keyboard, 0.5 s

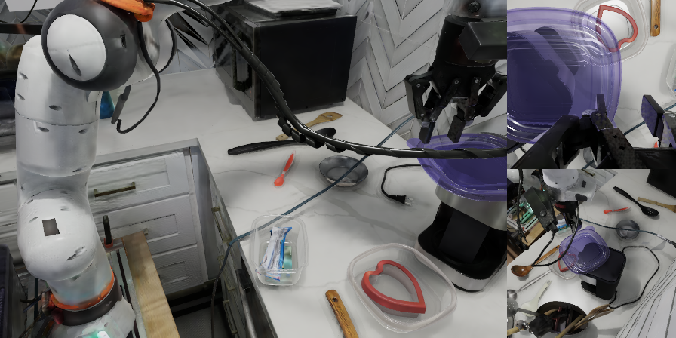R 274 265 455, 0 100 1, -100 0 -4, 39. Camera 592, -1 58 81, 100 2 0

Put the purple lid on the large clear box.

> d1
